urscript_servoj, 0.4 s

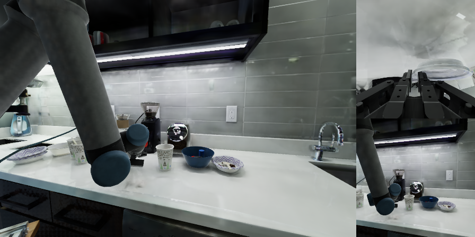R joints -178 -58 134 -177 -37 118, 428 348 48, 7 81 -59, -95 24 22, 10. Camera 307 -313 310, 52 85 -10, 85 -52 0
servoj([-3.1058, -1.0076, 2.3471, -3.0842, -0.6371, 2.0536])
rq_move(225)

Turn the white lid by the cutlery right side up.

servoj([-3.1594, -1.1429, 2.2519, -2.3348, -0.5627, 2.5312])
rq_move(255)
